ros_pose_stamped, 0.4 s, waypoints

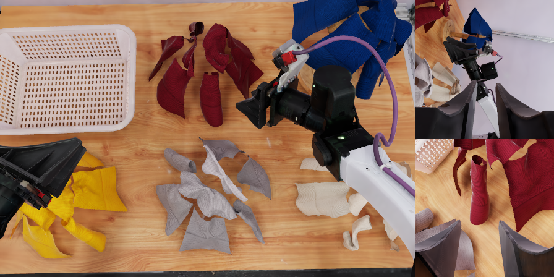R 434 -89 148, 59 72 -37, 66 -69 -31, 46. L 278 194 350, 86 -46 -22, 20 -10 98, 23. Camera 149 1 823, 28 0 -96, -2 -100 0
right_pose: {position: {x: 0.4337, y: -0.0887, z: 0.1484}, orientation: {x: -0.796, y: -0.226, z: -0.460, w: 0.323}}
right_gripper: {position: 0.0465}
left_pose: {position: {x: 0.2776, y: 0.1936, z: 0.3504}, orientation: {x: 0.668, y: 0.405, z: 0.320, w: 0.536}}
left_gripper: {position: 0.0233}

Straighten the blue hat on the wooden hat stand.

right_pose: {position: {x: 0.3766, y: -0.2211, z: 0.1961}, orientation: {x: -0.844, y: -0.087, z: -0.511, w: 0.139}}
right_gripper: {position: 0.0464}
left_pose: {position: {x: 0.2776, y: 0.1936, z: 0.3505}, orientation: {x: 0.668, y: 0.405, z: 0.321, w: 0.536}}
left_gripper: {position: 0.0240}
